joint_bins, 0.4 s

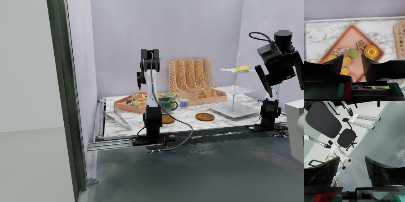R joints 140 61 62 -21 -5 26, -282 -91 297, -76 56 -34, 65 61 -45, 88. L joints -9 127 107 -21 -5 -4, 588 242 108, 75 0 -66, -2 -100 -1, 62. Camera -875 492 478, 93 -19 -30, -20 -98 0

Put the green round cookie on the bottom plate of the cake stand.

128 128 128 128 128 128 255 128 127 126 130 128 128 182
